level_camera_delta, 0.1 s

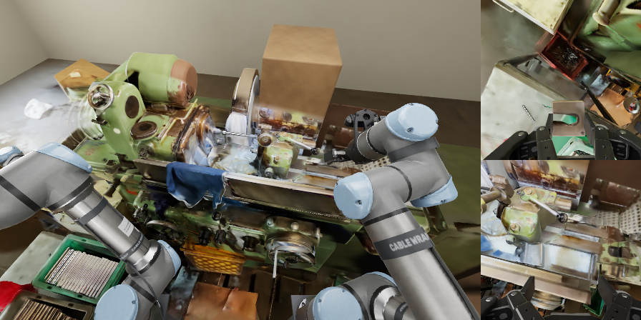R 330 535 485, 0 89 46, 100 0 1, 88. L -821 896 527, 10 99 -14, 95 -5 32, 45. Camera 1114, 0 74 68, 100 -1 0

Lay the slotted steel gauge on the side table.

L410582458500473503459
